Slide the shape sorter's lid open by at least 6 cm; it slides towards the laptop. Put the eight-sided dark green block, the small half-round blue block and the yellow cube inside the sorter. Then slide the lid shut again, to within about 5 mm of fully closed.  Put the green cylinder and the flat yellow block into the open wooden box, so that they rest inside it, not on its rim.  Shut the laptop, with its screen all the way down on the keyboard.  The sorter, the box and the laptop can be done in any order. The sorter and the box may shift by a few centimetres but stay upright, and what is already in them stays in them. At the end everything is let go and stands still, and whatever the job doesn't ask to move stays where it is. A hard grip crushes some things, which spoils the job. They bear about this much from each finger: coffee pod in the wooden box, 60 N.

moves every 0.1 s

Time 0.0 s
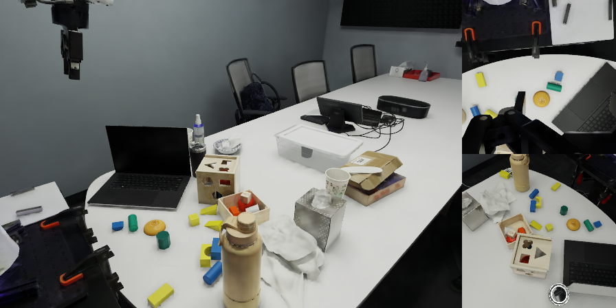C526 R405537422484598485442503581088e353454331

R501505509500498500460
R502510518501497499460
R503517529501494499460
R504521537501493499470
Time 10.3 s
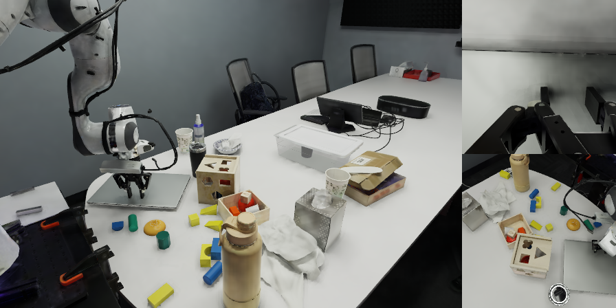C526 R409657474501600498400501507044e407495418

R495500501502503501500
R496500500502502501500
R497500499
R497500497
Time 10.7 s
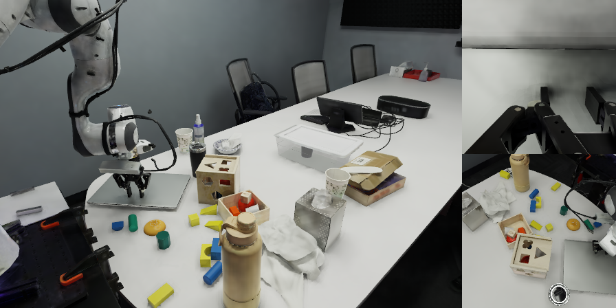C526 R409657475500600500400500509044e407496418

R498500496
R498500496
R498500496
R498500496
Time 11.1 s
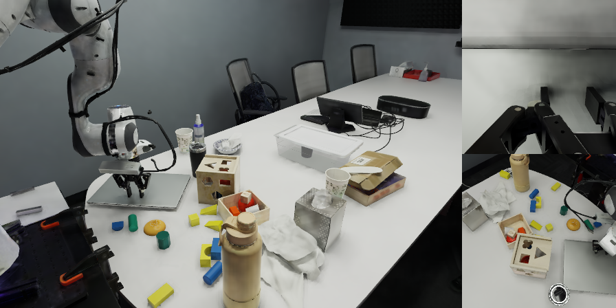C526 R409657475500600501400500509044e407496418

R498500496
R499501496
R499502496
R499503496
R499503496
R499503496
R499503496
R499503496
R499503496
R499503496
R499503496
R499503496
R499503496
R499503496
R499503496
R499503496
R499503496
R499503496
R499495496499500500511
R499487496499500500511
R499486496499500500508
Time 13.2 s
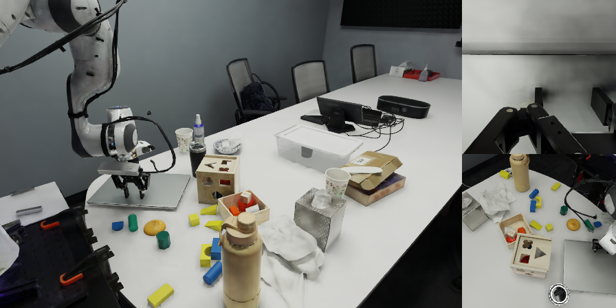C526 R408658473500600500400500509056e407496418

R502483499
R506479491500497501500
R510475483500494503500
R514473472500488507500
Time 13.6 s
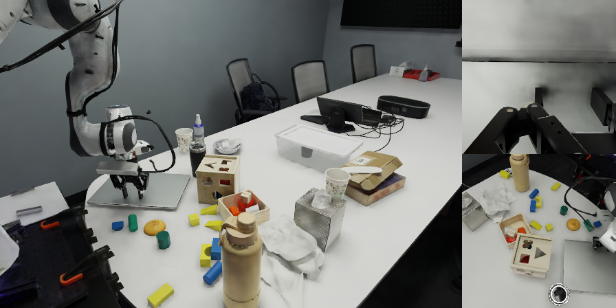C526 R408656470498600499400498506055e409494415

R519472464501483509500
R521473458500479511500
R522475455499476512500
R520477457498476512500
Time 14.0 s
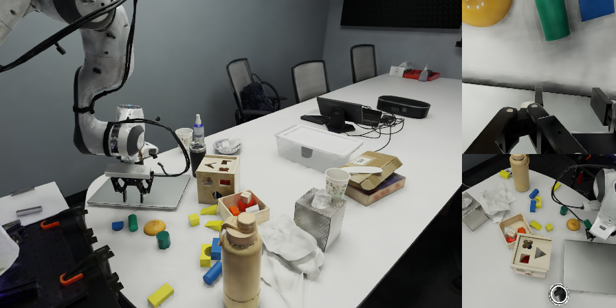C526 R413652458486599498402486489055e423491404

R517479463499478510500
R515481470499481508500
R510483480499486505500
R509485485499489503500
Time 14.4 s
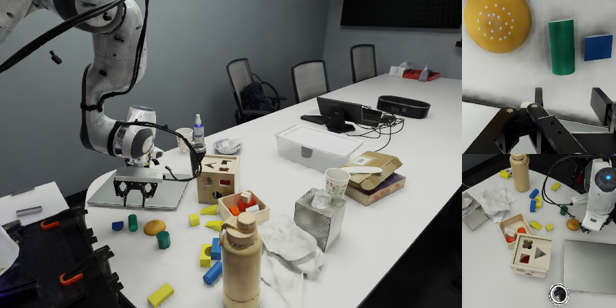C526 R416650450478597495406477474055e432490393

R508485487498491501500
R509486487498492501500
R511486487498493501500
R512486488499494501500
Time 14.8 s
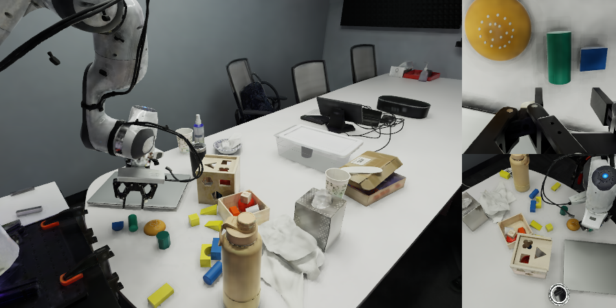C526 R416649446476597493408475470055e434489390

R512486488499495500500
R512486488499495500500
R511486488499495500500
R510486492499495500500
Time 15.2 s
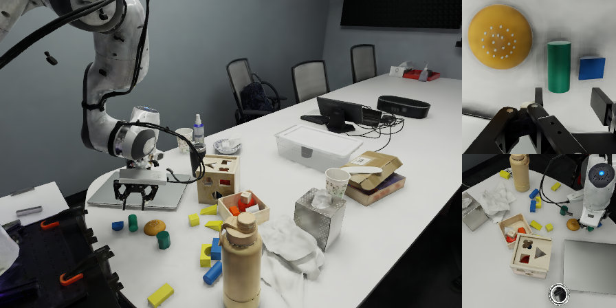C526 R417649444475597492409474468055e435489388

R509487494499496500500
R509488497499496499500
R509488498499497499500
R509488498499497499500
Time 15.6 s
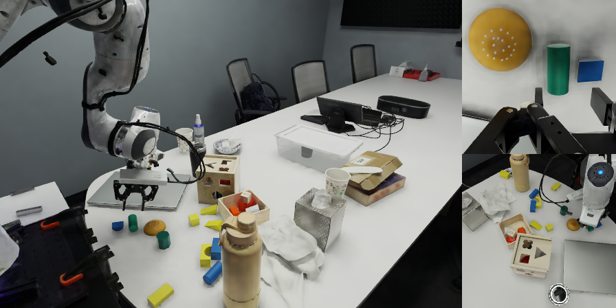C526 R417649443475596492409474467055e435488387

R509488498499497499500
R508489498
R506492499
R502496499
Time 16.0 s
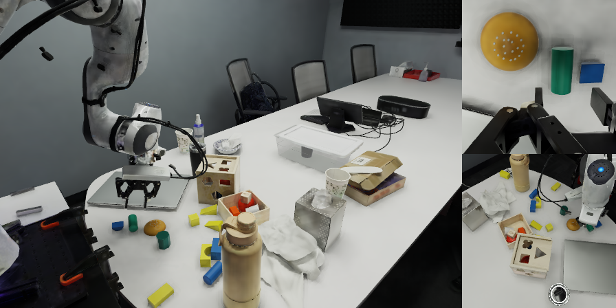C526 R420646443477597491410475465055e434486386

hold
R497501500
R497502501
R498502501
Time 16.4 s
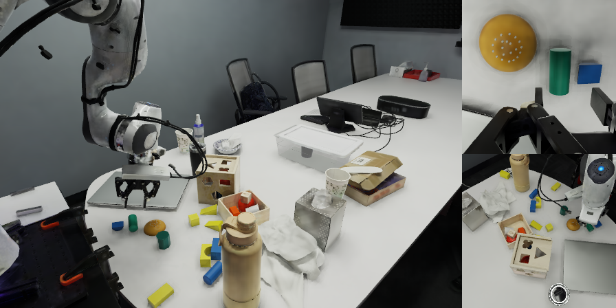C526 R420645442476597490410474465055e434486386

R499502502
R500502502
R500501502
R500501502
R500502502
R500502502
R497512501
R495521500500499500500
R493527500
R496525502
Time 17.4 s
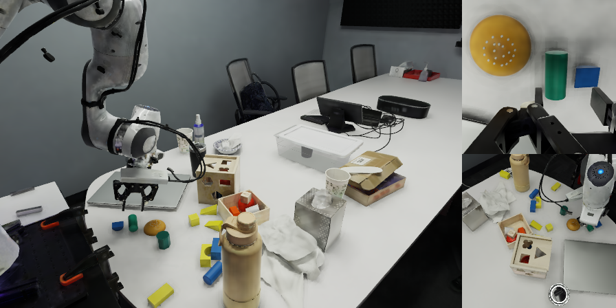C526 R417648441475596489410472465055e434488388

R498524503
R501522504
R503521503
R503520503
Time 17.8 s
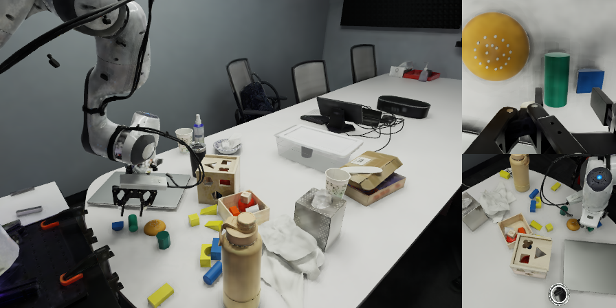C526 R416653440474596489411472465055e435491390

R502518503
R502518504
R502517504
R502516504
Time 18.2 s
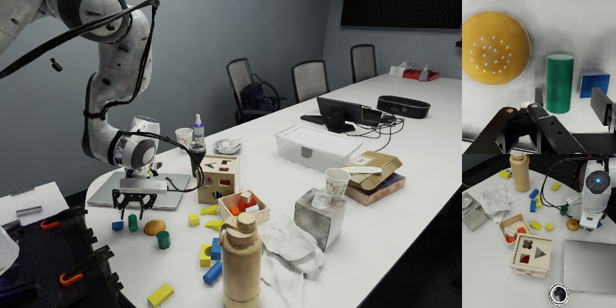C526 R415656440474596489411472464055e435494392

R502513504
R503511504
R504509504
R504507503
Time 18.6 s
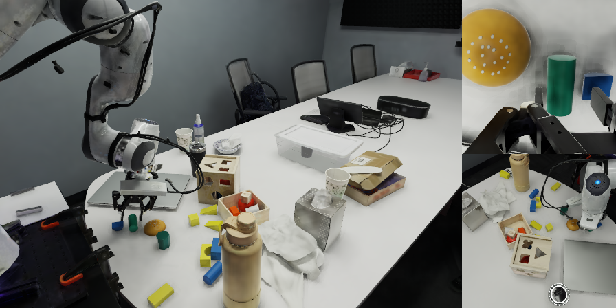C526 R415657440474596489411472464055e436495393

R504507503
R504507503
R502506503
R501504502
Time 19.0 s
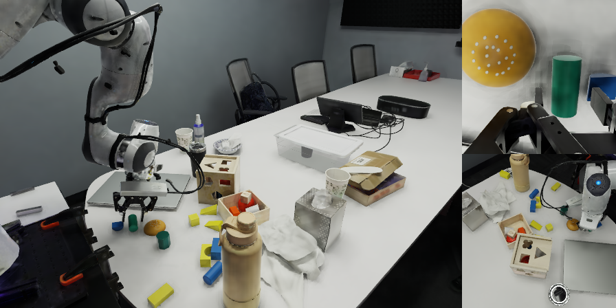C526 R416659441476596490410474464055e436496394

R501502501
R501501501
hold
hold
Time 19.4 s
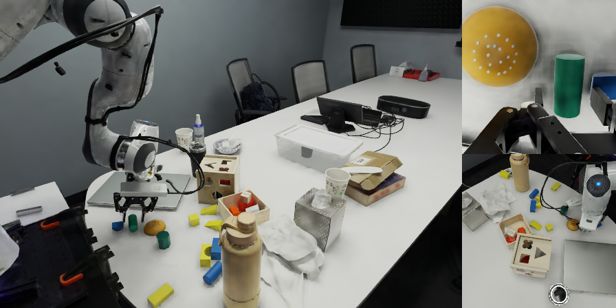C526 R416659441476597490410474464055e436496394

hold
hold
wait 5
R499499499500499500460
R499499499500499500460
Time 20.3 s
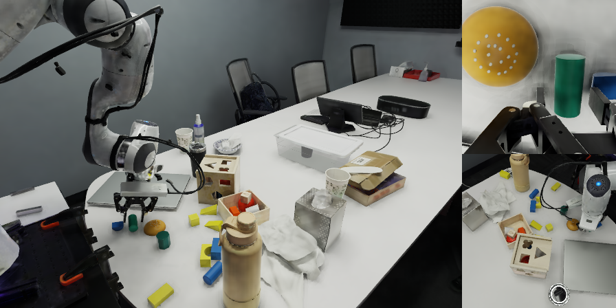C526 R416659441476597490410474464047e436496394

R499499499500499500460
R499499499500500500460
R499498499500500500469
R499498499500500500472
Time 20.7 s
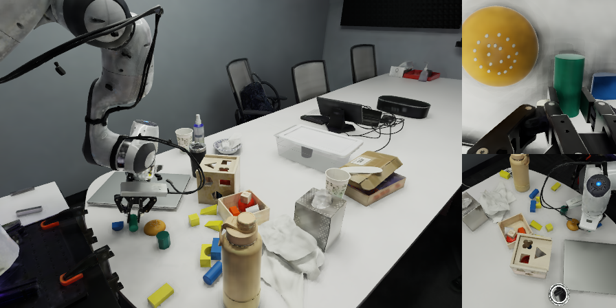C526 R416659441476597490410474464028e435496394

R501488500500500500472
R503477500500500500472
R510467501
R516460499
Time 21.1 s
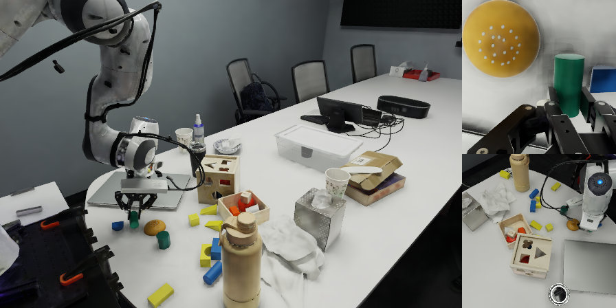C526 R417656443477597491410475464028e435494393

R527459496499501500490
R535461493499501499490
R540465492500501499490
R541469492500501499490
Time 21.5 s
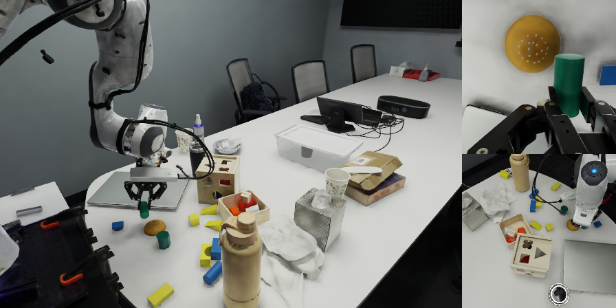C526 R428647444480598493409478465028e435488386

R542473494500501499490
R543476495499502499490
R544478498500502498490
R545480500500502498490
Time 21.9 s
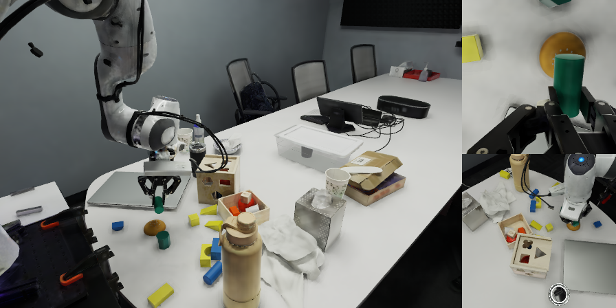C526 R441642444483598495407482467028e435484381

R546481500500502498490
R547482500500502498490
R548483499500502498490
R548484499500502498490
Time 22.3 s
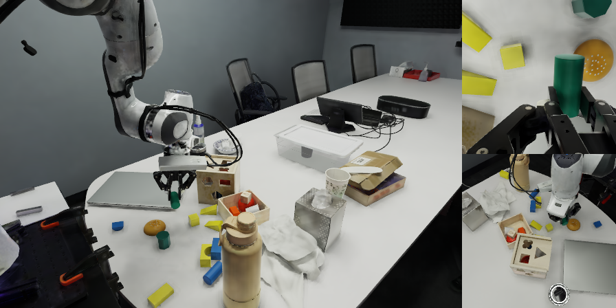C526 R455638445488599497406487470028e436483378

R548485498500502498490
R549485498500502498490
R549486498500502498490
R549486498500502498490
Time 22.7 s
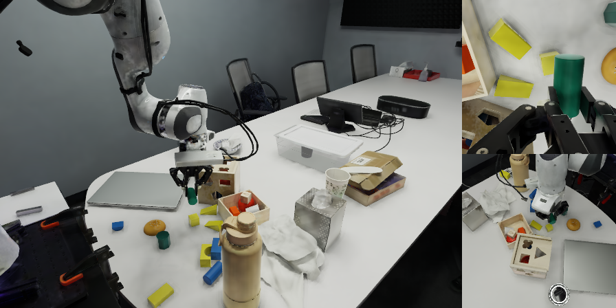C526 R469634445493600498404492472028e437483377

R548488499500503499490
R548490499500503499490
R549493500500502499490
R549496501500502500490
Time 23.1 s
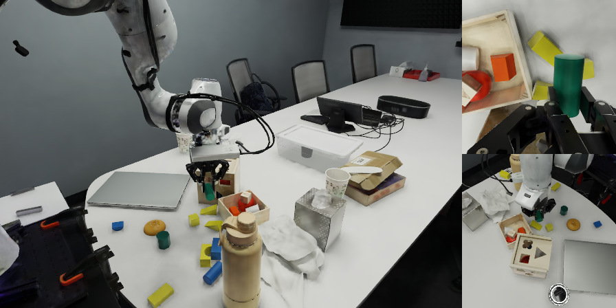C526 R483630445498600499403497475028e438484376

R549500502501502500490
R549504502501502500490
R548510502501502500490
R546515502
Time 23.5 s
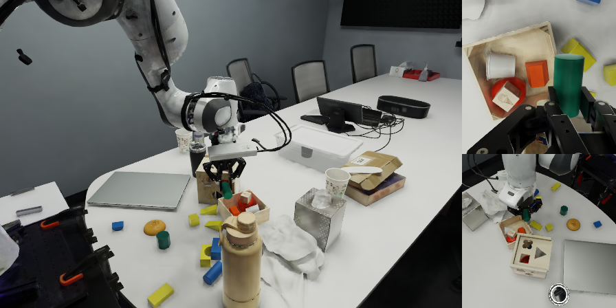C526 R497630445502600500403502477028e440488376

R537521503
R529525503500501503490
R518532503
R511535503
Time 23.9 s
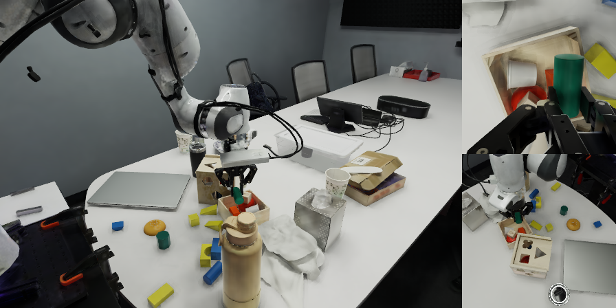C526 R505636445502600500402502479028e444495377

R506532503
R505529504
R505524504
R506520503
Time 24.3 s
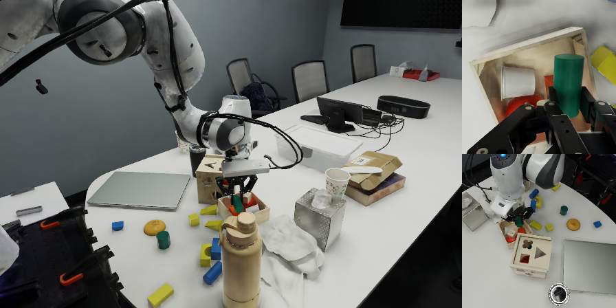C526 R504643445500600499402500479028e446501379

R507517503
R507515502
R507514502
R506514502
